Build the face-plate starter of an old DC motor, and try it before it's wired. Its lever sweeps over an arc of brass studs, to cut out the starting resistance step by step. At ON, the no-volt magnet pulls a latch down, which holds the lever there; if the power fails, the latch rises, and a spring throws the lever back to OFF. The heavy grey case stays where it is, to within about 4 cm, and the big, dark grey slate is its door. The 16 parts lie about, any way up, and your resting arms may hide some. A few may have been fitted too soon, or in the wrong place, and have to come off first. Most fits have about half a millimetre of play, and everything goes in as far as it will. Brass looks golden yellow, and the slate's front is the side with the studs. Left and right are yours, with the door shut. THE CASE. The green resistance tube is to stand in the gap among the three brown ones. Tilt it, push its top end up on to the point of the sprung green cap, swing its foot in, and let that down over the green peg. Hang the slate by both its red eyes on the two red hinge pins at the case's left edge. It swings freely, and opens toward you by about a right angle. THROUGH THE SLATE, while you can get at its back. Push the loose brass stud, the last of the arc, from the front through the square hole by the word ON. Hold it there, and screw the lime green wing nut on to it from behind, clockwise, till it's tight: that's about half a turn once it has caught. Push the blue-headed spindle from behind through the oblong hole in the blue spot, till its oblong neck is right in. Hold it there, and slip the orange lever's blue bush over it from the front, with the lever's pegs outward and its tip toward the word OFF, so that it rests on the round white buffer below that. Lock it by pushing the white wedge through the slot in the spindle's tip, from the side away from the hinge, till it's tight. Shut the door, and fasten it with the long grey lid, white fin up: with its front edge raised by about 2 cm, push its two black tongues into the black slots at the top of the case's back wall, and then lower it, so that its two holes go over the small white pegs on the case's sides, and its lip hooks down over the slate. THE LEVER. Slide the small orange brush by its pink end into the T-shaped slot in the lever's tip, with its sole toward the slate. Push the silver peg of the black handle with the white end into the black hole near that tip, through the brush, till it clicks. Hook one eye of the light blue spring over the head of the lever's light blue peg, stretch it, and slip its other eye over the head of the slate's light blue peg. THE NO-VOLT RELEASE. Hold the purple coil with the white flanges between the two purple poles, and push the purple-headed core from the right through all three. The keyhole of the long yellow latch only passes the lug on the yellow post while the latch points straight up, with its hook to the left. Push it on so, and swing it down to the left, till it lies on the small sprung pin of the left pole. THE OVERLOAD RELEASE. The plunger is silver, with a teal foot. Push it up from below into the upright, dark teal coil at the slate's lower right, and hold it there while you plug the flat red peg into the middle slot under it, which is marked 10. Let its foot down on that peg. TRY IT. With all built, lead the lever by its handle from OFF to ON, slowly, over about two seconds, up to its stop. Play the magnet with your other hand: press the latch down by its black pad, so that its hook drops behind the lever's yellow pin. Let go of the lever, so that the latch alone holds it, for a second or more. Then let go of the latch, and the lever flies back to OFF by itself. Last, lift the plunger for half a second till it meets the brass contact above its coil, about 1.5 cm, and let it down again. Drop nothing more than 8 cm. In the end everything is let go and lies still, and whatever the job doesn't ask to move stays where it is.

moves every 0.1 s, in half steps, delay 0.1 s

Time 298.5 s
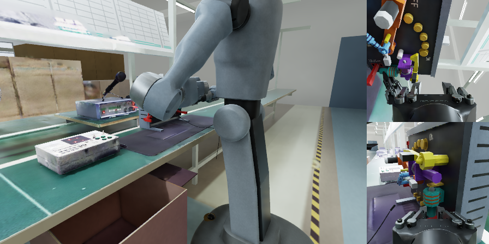C513 R494549563417526451449500586020e629495559 L499510531484498599494400497046e485512369

R498500501488500521500
R498500501488500521500
R498502501488500521500
R498502501488500521500
R499504503494500512500
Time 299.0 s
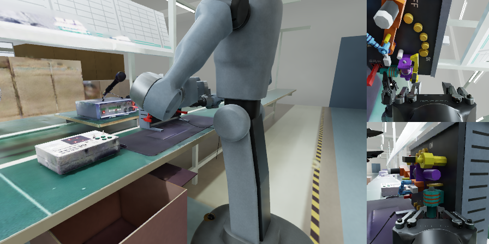C513 R494547562414505449449500586020e625503555 L499510531484498599494400497046e485512369

R499506503
R501506502
R501506502
R501506502
R501506502
R501506502
R501506502
R503506501
R502506499
R502506499
R502504499
R502504499
R502504499
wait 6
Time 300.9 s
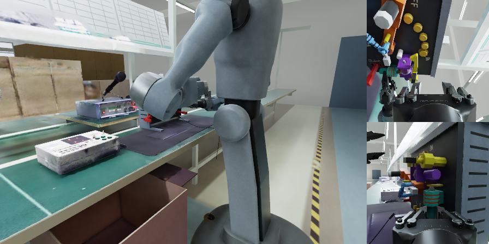C513 R494548562414501449449500586020e623506554 L499510531484498599494400497046e485512369

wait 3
R501510502
R501518502
R500524500
R500524500
R500514500499500498514
R501506502501500497510
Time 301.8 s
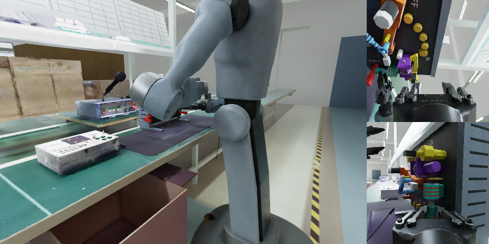C513 R494551562414501449449500586021e621508553 L499510531484498599494400497046e485512369

R501502502502500499506
Re500506493
Re498508494
hold
R525502515
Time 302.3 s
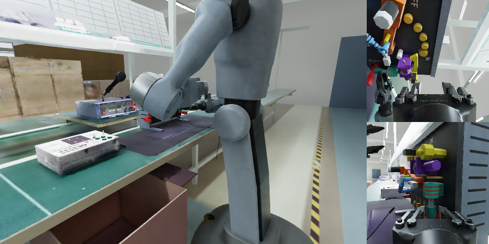C513 R494552563414501449449500586029e622508553 L499510531484498599494400497046e485512369

R549502529
R564498543502502496510
R560492541504502492510
R548492530505500494507
R538488523505500494523
